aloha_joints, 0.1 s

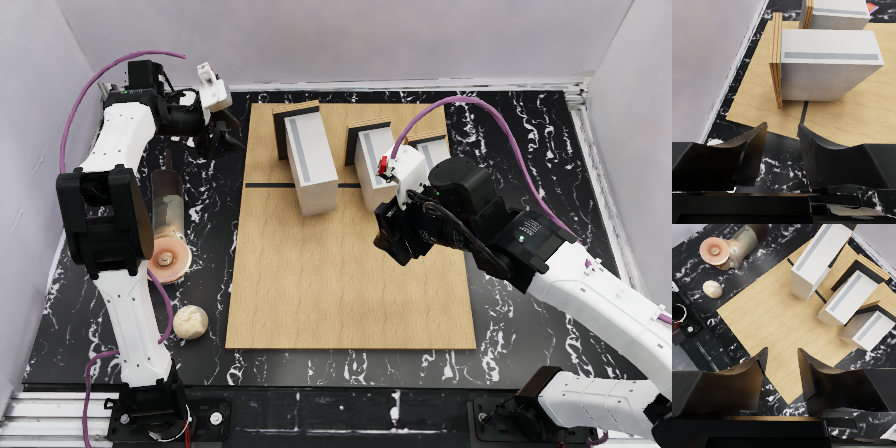R joints 45 67 62 -31 -6 -3, 240 -54 234, 52 64 -57, 78 -63 0, 45. L joints 6 124 106 -45 63 68, 501 221 144, 29 -87 -40, -96 -27 -12, 50. Camera -185 28 953, 51 0 -86, 0 -100 0
[0.101, 2.168, 1.846, -0.781, 1.106, 1.194, 0.55, 0.792, 1.161, 1.075, -0.535, -0.106, -0.059, 0.50]

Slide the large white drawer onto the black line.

[0.106, 2.127, 1.868, -0.848, 1.181, 1.215, 0.55, 0.792, 1.161, 1.075, -0.535, -0.106, -0.059, 0.49]
